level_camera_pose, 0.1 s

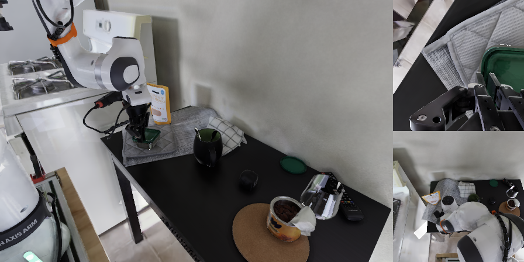R -204 442 645, -1 100 0, 26 1 96, 13. Camera 507, 0 54 84, 100 0 0
R449610411499600500526501596013

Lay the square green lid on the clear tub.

R449610411499600499526501596000
